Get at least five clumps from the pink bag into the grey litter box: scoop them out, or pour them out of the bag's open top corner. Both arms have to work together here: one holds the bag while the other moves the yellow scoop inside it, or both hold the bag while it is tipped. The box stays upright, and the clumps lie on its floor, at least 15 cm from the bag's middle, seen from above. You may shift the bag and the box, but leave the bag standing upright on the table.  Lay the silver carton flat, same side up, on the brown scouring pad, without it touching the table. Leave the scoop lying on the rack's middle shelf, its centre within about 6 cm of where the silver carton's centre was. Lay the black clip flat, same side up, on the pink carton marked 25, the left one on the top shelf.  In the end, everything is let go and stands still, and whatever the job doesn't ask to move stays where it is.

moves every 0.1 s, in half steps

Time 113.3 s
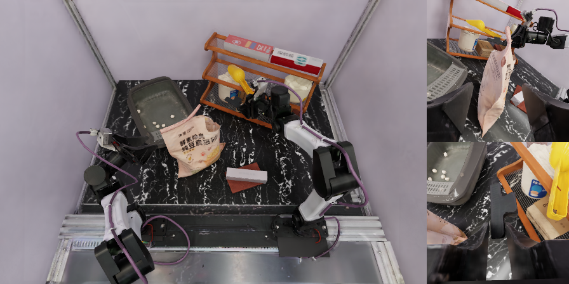C559 R522687407431530566571511569021 L441668355567483572562459433074

R527356535532512505490
R533354530531516504490
R547340537528520503490
R542342541531520504490
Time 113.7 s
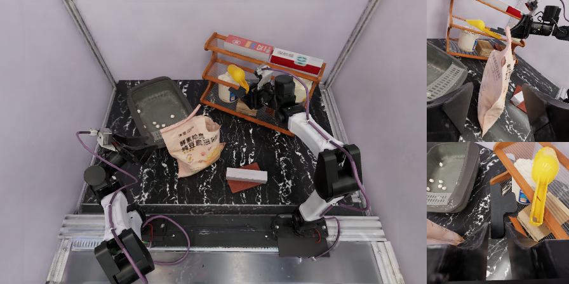C559 R526674412437529572576509564021 L441668355567483572562459433074

R534358534535514506490
R542368531530518502490
R554352537527524502490
R551346539530522502490
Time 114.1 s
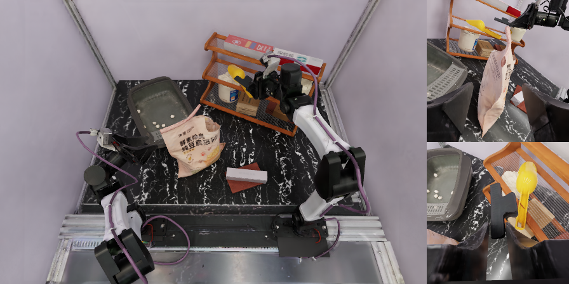C559 R531662415442528577581507558021 L441668355567483572562459433074

R561340549532526503490
R567370549526530500490
R570392554520530500490
R573394557520532500490
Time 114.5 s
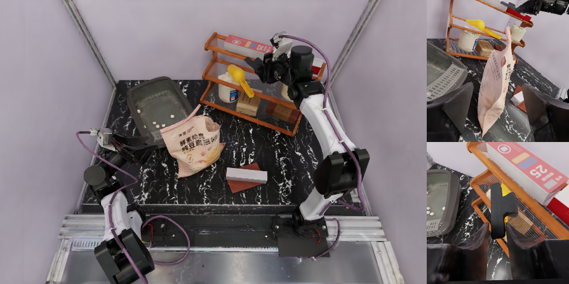C559 R539649421452525584587505549021 L441668355567483572562459433074

R553414542521522501490
R535430528521516501490
R521440517523508500490
R515438516524506502490
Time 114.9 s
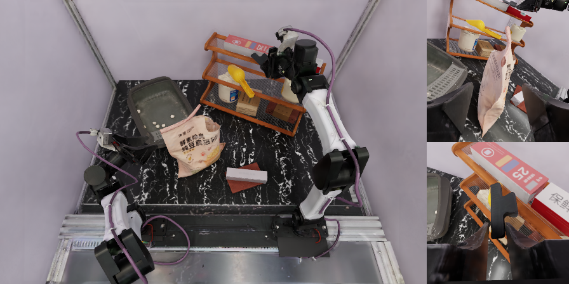C559 R543647423458528586590505543021 L441668355567483572562459433074

R512432519527504502490
R512430519530504502490
R509430518530504502490
R508436517527504502490
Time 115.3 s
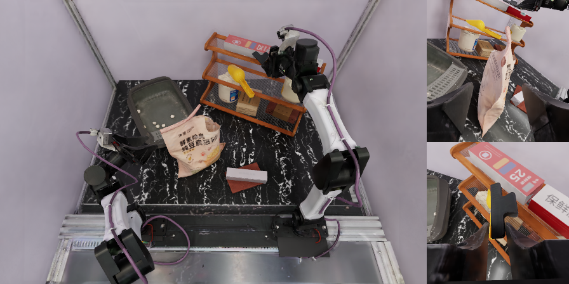C559 R544646424459527587591504541021 L441668355567483572562459433074

R504442515524502502490
R500450510521500501490
R501464507516500500490
R499480506510500500490
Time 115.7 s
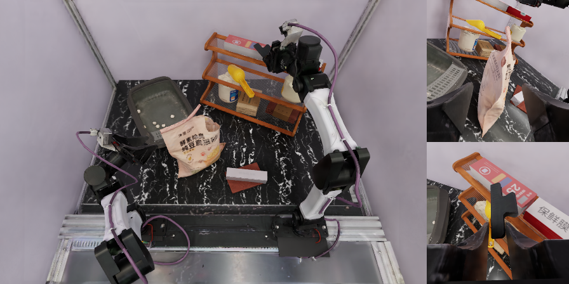C559 R544640426460519589591501541021 L441668355567483572562459433074

R498490501
hold
hold
R500504497
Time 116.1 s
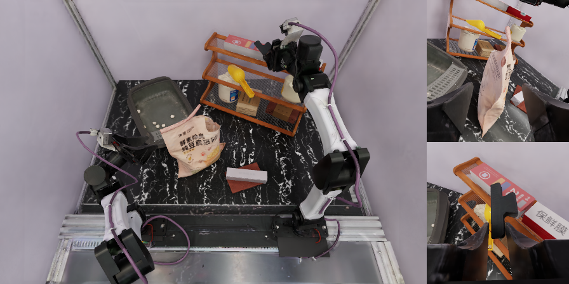C559 R545638426460517590591500541021 L441668355567483572562459433074

R499504496
R499504496
R499504496
R499504496
R499504496
R499504496
R499504496
R499504496
R500506497
R493510511
R488512524496498501490
R479516544
R474520564
R468530579494500499490
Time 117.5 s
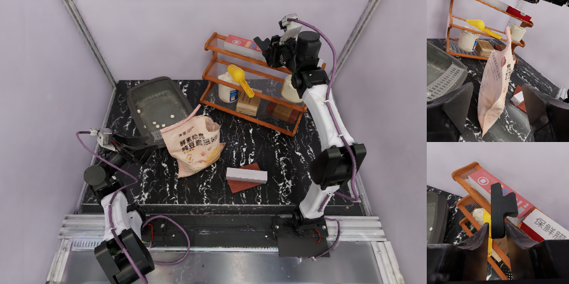C559 R544638431460515590591500541021 L441668355567483572562459433074

R466540580492500499490
R466538577492500499490
R469532570492500499490
R477526551494500499490
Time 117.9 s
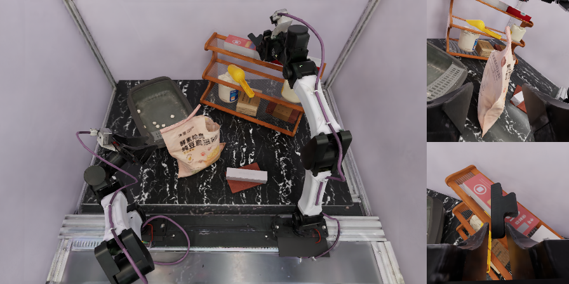C559 R540641441460517590591500541021 L441668355567483572562459433074

R480528543494500499490
R480534536492500499490
R483528534494500499490
R484534528494500499490
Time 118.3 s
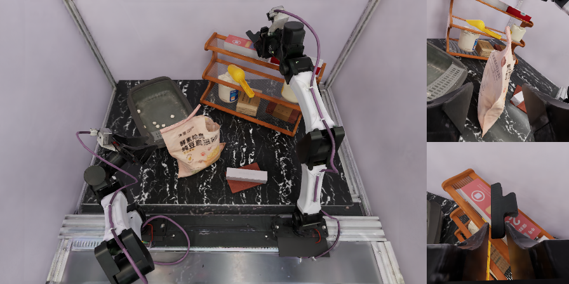C559 R538641446461517590592500540021 L441668355567483572562459433074

R486544521493500501490
R486538518494500499490
R486542518
R486548518
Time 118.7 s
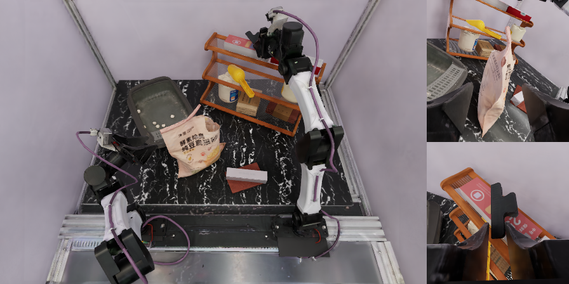C559 R538643447461518590592500540021 L441668355567483572562459433074

R486550518494498499490
R488548517
R487536515
R488528514
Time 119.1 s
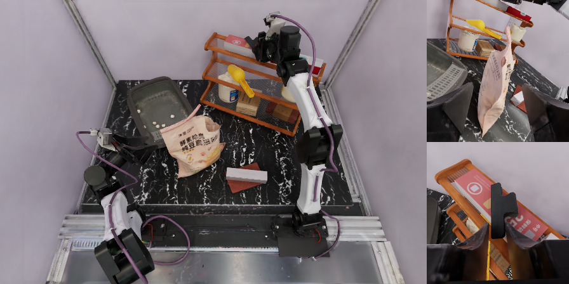C559 R538648447461521590592500540021 L441668355567483572562459433074

R489518511
R489510509
R489510509
R489510509
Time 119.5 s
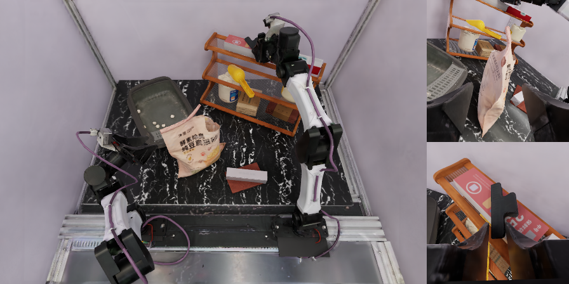C559 R538649448461521590592500540021 L441668355567483572562459433074

R489510509
R491510507
R492512506
R495514507
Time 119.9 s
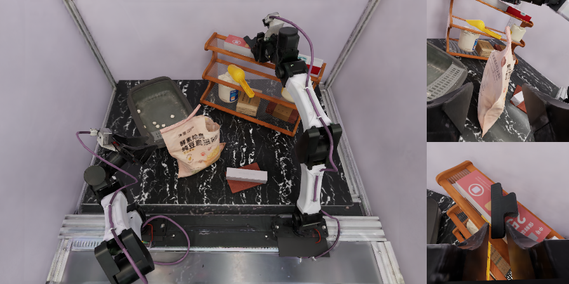C559 R537648448461519590592500540021 L441668355567483572562459433074

R498514507
R499512506
R498510504
R500506503
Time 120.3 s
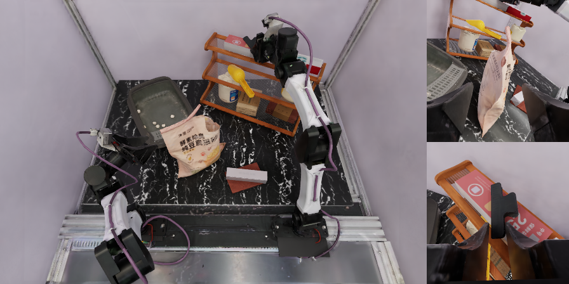C559 R536649449461519590592500540021 L441668355567483572562459433074

R500506500
R500506500
R500506500
R500506500
R500506500
R500506500
R500506497
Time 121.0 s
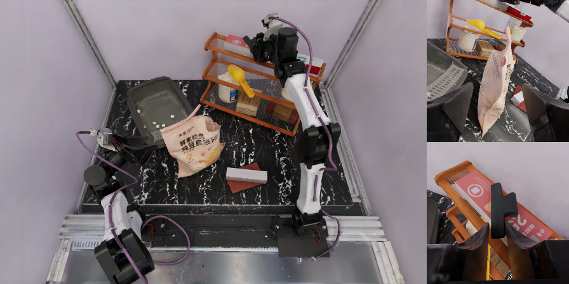C559 R536649449461519590592500540021 L441668355567483572562459433074

R500506497
R500506497
R500506497
R500506497
R500506497
R500504497497500500518
R500502497497500500518
R502502496497500500517
R504500499
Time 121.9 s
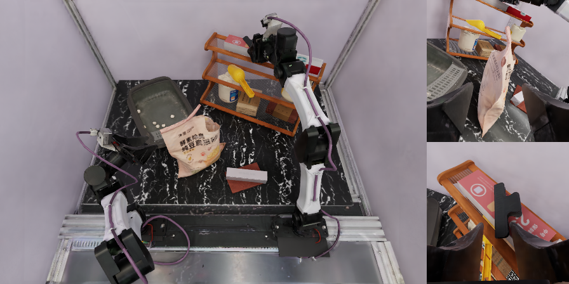C559 R535649449459519589591500541037 L441668355567483572562459433074

R504498499
R503498498
R506492495
R508486491
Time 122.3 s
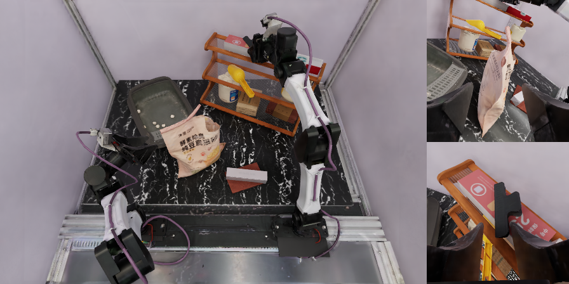C559 R535649448460520589591500541037 L441668355567483572562459433074

R510478487
R511472481
R516466472
R522458463
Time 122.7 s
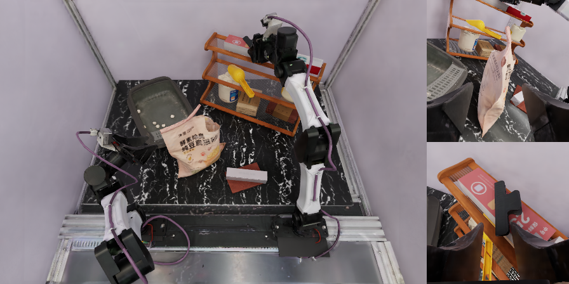C559 R535649448460521589591500541037 L441668355567483572562459433074

R528452445503502500540
R535446432503502500540
R546442416506502501532
R552438414510504503505
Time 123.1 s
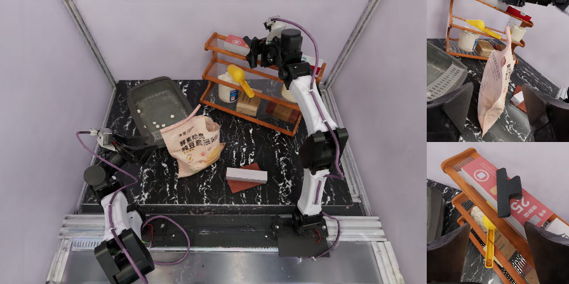C559 R538649439460526588591502541079 L441668355567483572562459433074

R544436433512504503500
R538432438515502503500
R528428448518500504500
R527442443515498503500
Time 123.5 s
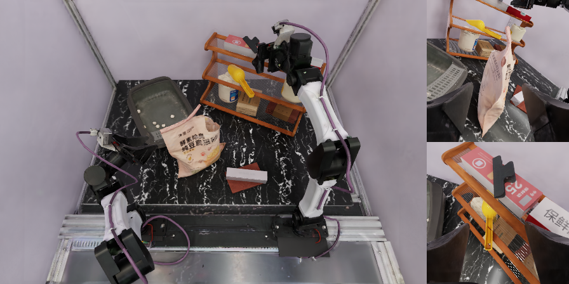C559 R543647431461528588592502540080 L441668355567483572562459433074

R526436449518500504500
R521434458518500504500
R517434464520500502500
R517438469518498504500
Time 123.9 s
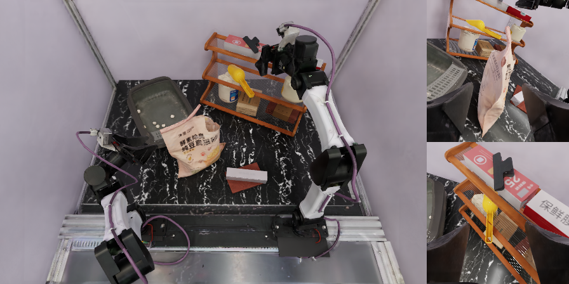C559 R545645427461527588592502540080 L441668355567483572562459433074

R517446469517498502500
R519444470517500502500
R517444466517500502500
R516442465517500502500
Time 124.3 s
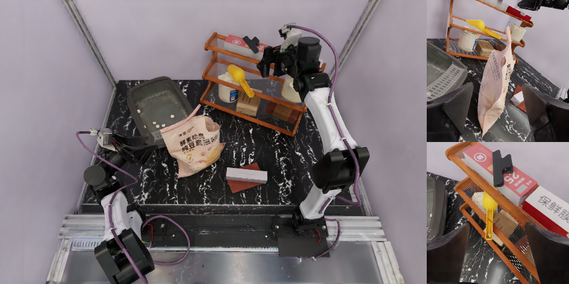C559 R546645424461527588592503540080 L441668355567483572562459433074

R515444470517500502500
R514448476517500502500
R512452483517500502500
R510456484514500502500
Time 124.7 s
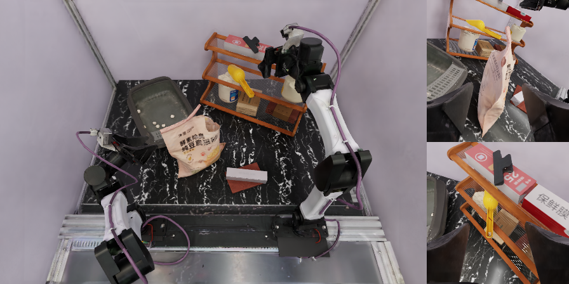C559 R547644423461527588592503540080 L441668355567483572562459433074

R509454485517500502500
R510450487517500502500
R509452488517500502500
R505456493516500500500
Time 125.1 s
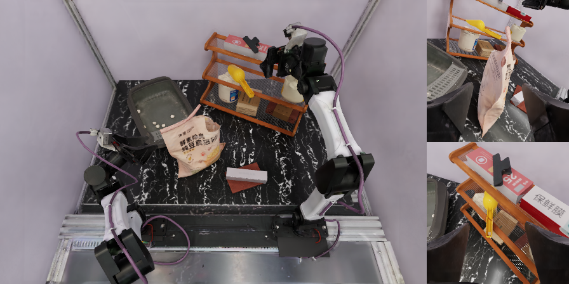C559 R548640421461523589592502540080 L441668355567483572562459433074

R502472499511500501500
R498492504
R499506506
R499514506
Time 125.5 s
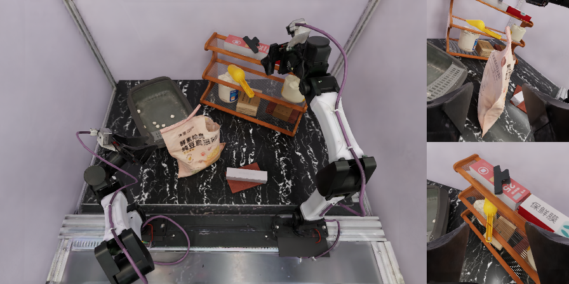C559 R548636421461518590592501540080 L441668355567483572562459433074

R499514506
R498512504
R500510503
R500510503
R500510503
R500510503
R500510503
R500510503
R500510503
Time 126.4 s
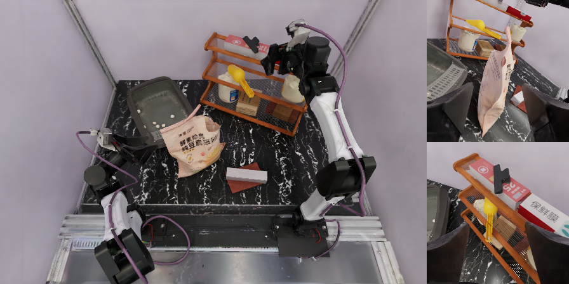C559 R548637421461519590592501540080 L441668355567483572562459433074

R500508503
R500506503
R500504503
hold
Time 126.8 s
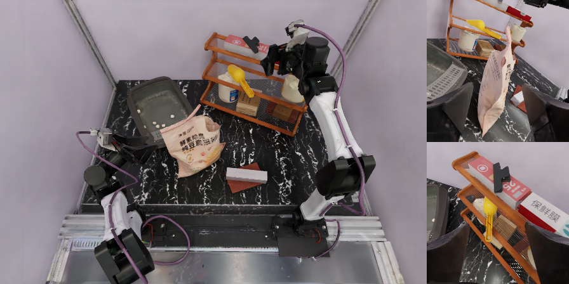C559 R548638421461519590592501540080 L441668355567483572562459433074

hold
hold
hold
hold
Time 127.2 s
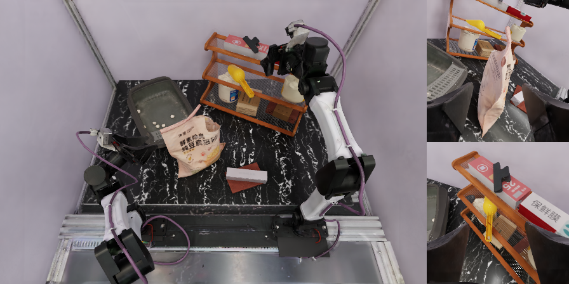C559 R548638421461520590592501540080 L441668355567483572562459433074

hold
hold
hold
hold
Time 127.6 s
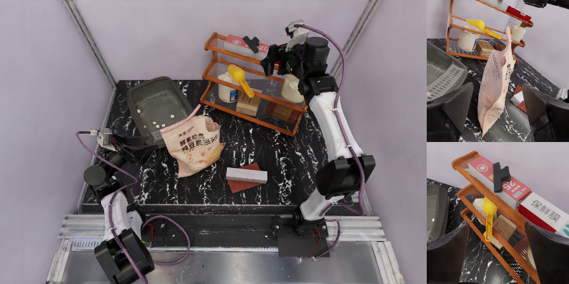C559 R548638421461520590592501540080 L441668355567483572562459433074

hold
hold
hold
R499496498
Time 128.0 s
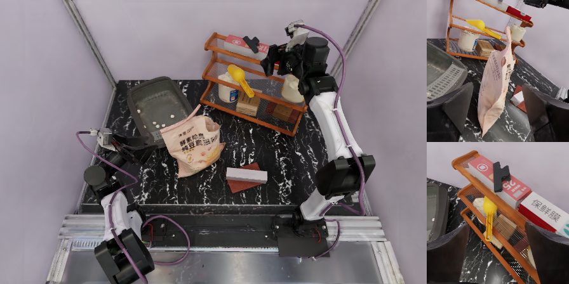C559 R548638421461520590592501540080 L441668355567483572562459433074

R499496498
done
